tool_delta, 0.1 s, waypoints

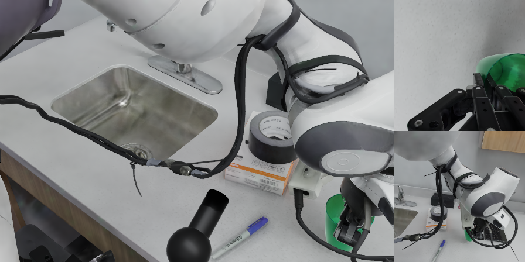R 232 590 446, -4 98 19, 46 -15 88, 4. Camera 855, 0 65 76, 100 0 0

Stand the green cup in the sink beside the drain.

R585541448500500501496
